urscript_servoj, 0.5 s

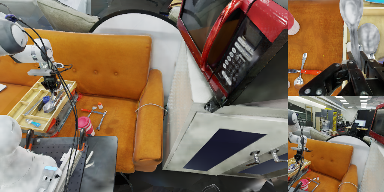R joints 12 64 4 -80 5 113 16, 523 175 290, -53 1 -85, 10 99 -5, 15. Camera -125 -418 1092, 61 -2 -80, -3 -100 0
servoj([0.2060, 1.1183, 0.0712, -1.3966, 0.0931, 1.9724, 0.2845])
rq_move(211)

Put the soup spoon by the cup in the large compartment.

servoj([0.2154, 1.4948, 0.1062, -0.8241, 0.1364, 1.7792, 0.3483])
rq_move(255)
